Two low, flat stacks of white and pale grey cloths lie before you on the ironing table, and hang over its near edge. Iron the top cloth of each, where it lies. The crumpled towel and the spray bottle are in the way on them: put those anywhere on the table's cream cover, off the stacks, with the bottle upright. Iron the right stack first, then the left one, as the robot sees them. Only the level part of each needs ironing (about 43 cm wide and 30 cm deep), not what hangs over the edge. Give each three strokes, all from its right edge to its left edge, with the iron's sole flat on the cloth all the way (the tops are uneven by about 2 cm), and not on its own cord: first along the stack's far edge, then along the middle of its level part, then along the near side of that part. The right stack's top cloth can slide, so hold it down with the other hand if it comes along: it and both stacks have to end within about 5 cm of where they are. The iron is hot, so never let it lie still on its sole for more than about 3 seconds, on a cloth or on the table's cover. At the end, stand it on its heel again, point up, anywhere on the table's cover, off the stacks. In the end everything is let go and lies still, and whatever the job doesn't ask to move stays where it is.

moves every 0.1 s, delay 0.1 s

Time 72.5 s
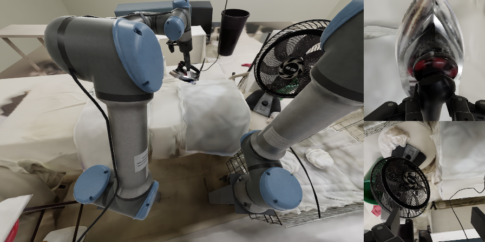C555 R640492328499588547400498500087 L516617434513599505492497600030

L590510516499499495490
L600514511499499494490
L606519503499500495490
L608522494498500494490
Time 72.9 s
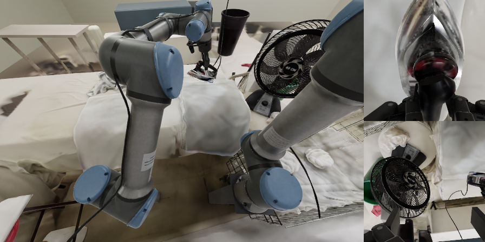C555 R640492328499588547400498500087 L548621439519598504490498599030

L605524485497500495490
L598525477497500495490
L586524473497500496490
L571522472497500496490
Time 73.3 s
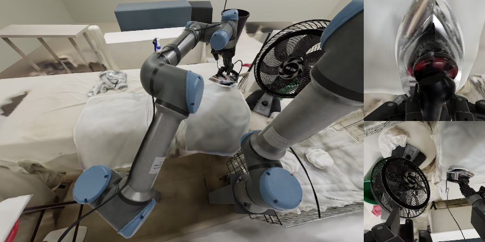C555 R640492328499588547400498500087 L584628434526597501490502599030

L554517476498500497490
L534512483
L516507491
L504503497
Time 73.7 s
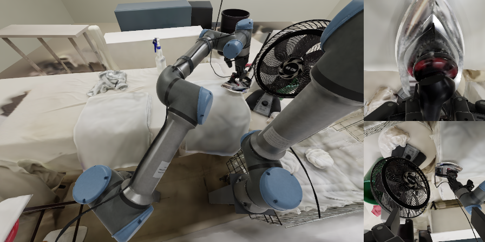C555 R640492328499588547400498500087 L602634426529596499490504599030

L501502499
L501502499
hold
L502499500
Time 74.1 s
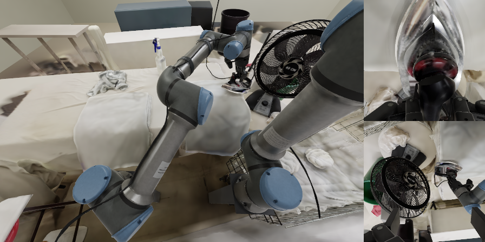C555 R640492328499588547400498500087 L602635426529596499490504599030

hold
hold
L500503499
L500503499
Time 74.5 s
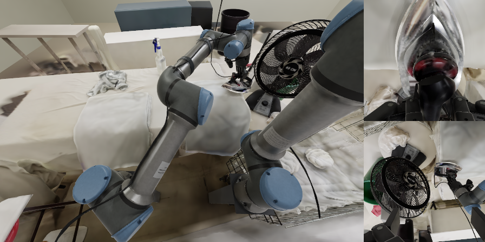C555 R640492328499588547400498500087 L603634426529596499490504599030

hold
hold
hold
hold
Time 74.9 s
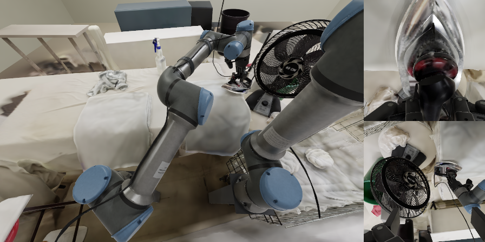C555 R640492328499588547400498500087 L603635426529596499490504599030

hold
hold
hold
hold
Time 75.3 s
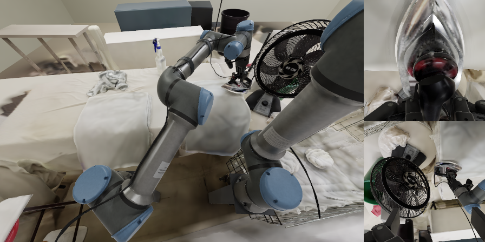C555 R640492328499588547400498500087 L603635426529596499490504599030

hold
hold
hold
hold
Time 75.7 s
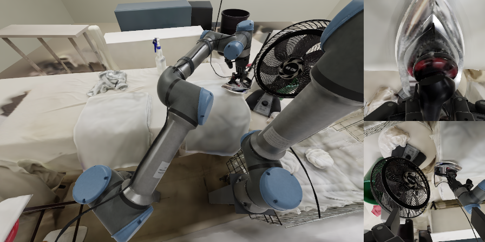C555 R640492328499588547400498500087 L603635426529596499490504599030

hold
hold
hold
hold
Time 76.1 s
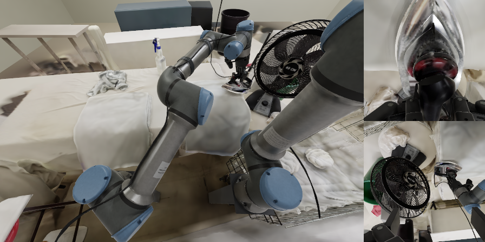C555 R640492328499588547400498500087 L603635426529596499490504599030

hold
hold
hold
L503503501500500494490
L506507501500499488490
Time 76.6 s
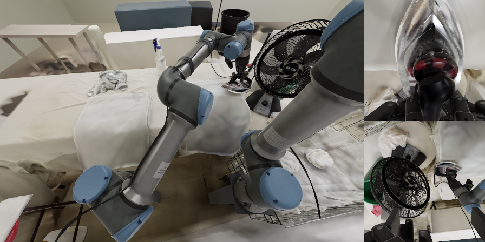C555 R640492328499588547400498500087 L603635426529596499490504599030

L507510501500499485490
L506508502500499486490
L505506502500499486490
L504504502500499486490
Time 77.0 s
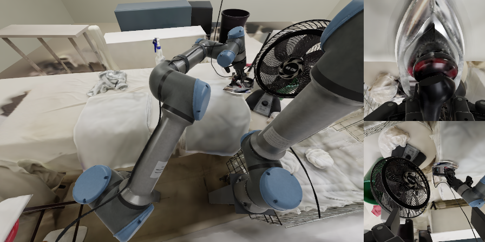C555 R640492328499588547400498500087 L606637426545589500490505599031

L501503502500499491490
L498502501500500497490
L492502500499500504490
L487501499498500509490
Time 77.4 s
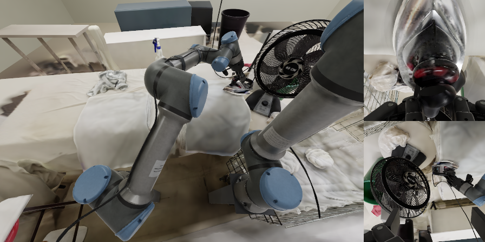C555 R640492328499588547400498500087 L607637426554584500490506599031

L484500499498500508490
L484500498499500504490
L483503497499500502490
L481500500
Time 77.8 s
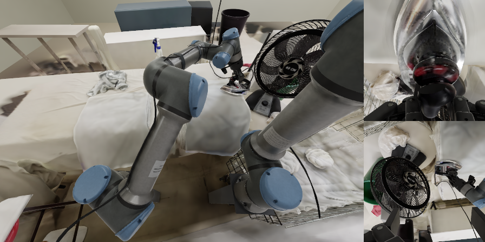C555 R640492328499588547400498500087 L602637426547588499490507599031

L482500500499500502490
L482500499
L482500499499501501490
L481500499499501501490
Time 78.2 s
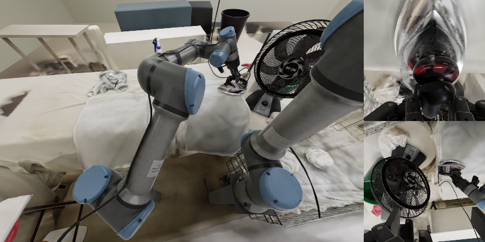C555 R640492328499588547400498500087 L596636425546589498490507599031

L486501500
L486501499
L486502499
L482501499
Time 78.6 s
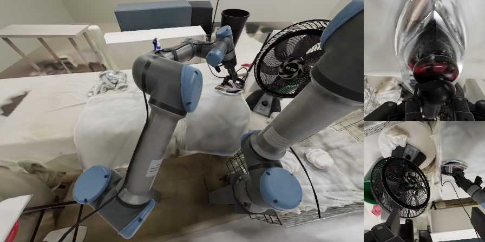C555 R640492328499588547400498500087 L591635425545589498491507599031

L482501499499500499490
L482501498
L482501498499500498490
L482501499
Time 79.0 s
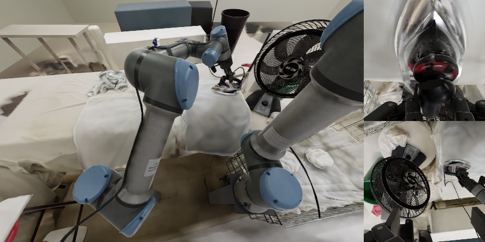C555 R640492328499588547400498500087 L585635425546589497491508599031

L481502499
L486502499
L487503498500500499490
L486504499500500498490
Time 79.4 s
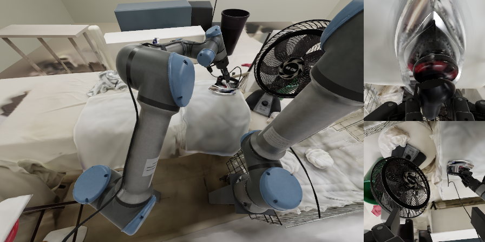C555 R640492328499588547400498500087 L580634424547588497491508599031

L482504498
L481505499500500498490
L481505498
L481505498500500498490
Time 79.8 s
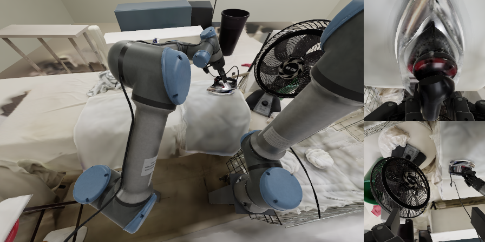C555 R640492328499588547400498500087 L574634424550587498492507599031

L481504498500499498490
L482504498
L487503498
L487503498
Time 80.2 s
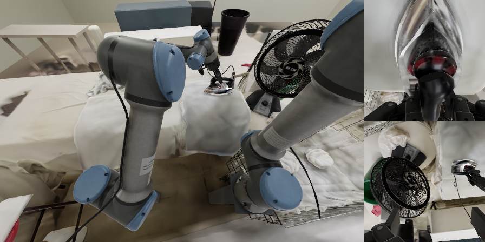C555 R640492328499588547400498500087 L568635423552585499491507599031

L486503498500500499490
L482503498
L482503498
L482503498
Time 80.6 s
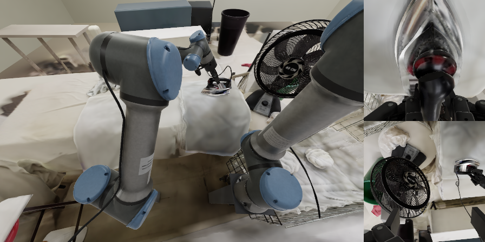C555 R640492328499588547400498500087 L563635422553585499491506599031

L482503498
L483503498501500500490
L483503498
L487503499
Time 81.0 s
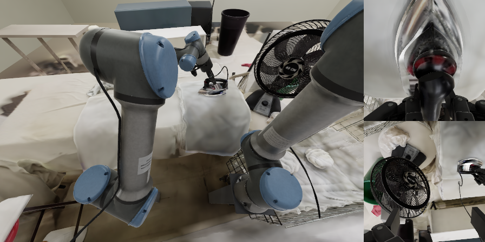C555 R640492328499588547400498500087 L557635422553585500491506599031

L486503499
L486503499
L482503498
L483503498499500501490
